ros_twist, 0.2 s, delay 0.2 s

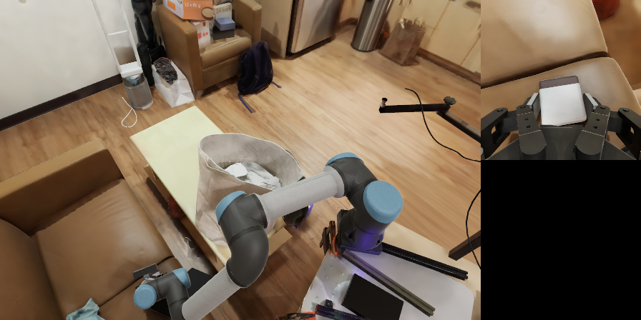R 785 221 -291, 24 -42 -87, -84 -54 3, 53. Camera 347 519 1032, 11 -61 -79, -98 -18 0

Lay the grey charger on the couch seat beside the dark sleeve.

twist: {linear: {x: -0.013, y: 0.020, z: 0.080}, angular: {x: 0.00, y: 0.00, z: 0.00}}
gripper: {position: 0.077}
